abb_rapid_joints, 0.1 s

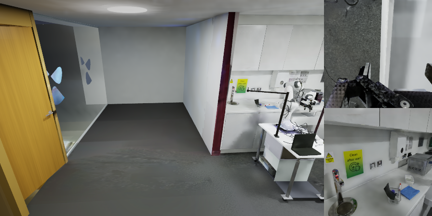R joints 0 22 -68 -126 30 132 -2, 230 -498 39, 2 -2 -100, 100 9 2, 87. Camera -2469 1889 1141, 93 0 -36, 0 -100 0
MoveAbsJ [0.2,21.8,-67.5,-126.2,29.6,132.0,-1.5], vmax, fine, tool0;
g_MoveTo 86.7;

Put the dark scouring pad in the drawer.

MoveAbsJ [16.9,13.6,-77.0,-122.4,17.6,124.0,14.4], vmax, fine, tool0;
g_MoveTo 86.6;
